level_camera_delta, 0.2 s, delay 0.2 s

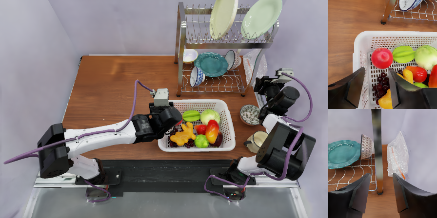R 471 639 520, 7 2 100, 100 -4 -7, 44. L 15 680 358, 17 51 84, 97 -21 -7, 43. Camera 857, 0 87 49, 100 0 0

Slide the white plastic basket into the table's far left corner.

R495510500497498502499 L453527443475494504499
